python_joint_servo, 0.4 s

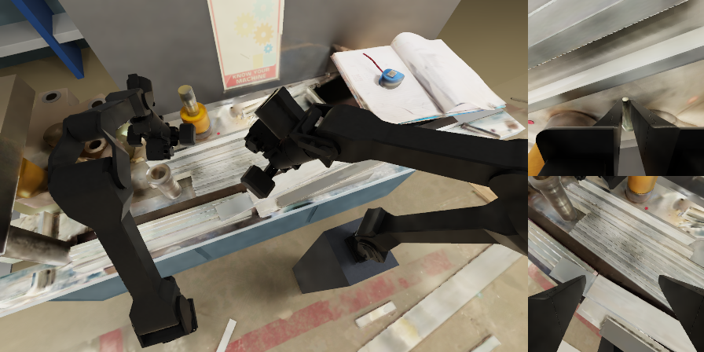R joints 37 68 48 -37 0 0, 244 -48 143, 45 33 -83, 60 -80 1, 86. L joints -5 127 95 -41 3 -168, 486 175 21, 28 -8 -96, 30 95 1, 6. Camera -28 43 597, 46 -16 -87, -34 -94 0
right.servo_j([0.648, 1.179, 0.846, -0.645, 0.006, -0.003])
right.gripper.move(0.086)
left.servo_j([-0.092, 2.225, 1.655, -0.709, 0.051, -2.936])
left.gripper.move(0.006)

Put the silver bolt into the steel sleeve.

left.servo_j([-0.070, 2.190, 1.806, -0.742, 0.030, -2.433])
left.gripper.move(0.000)
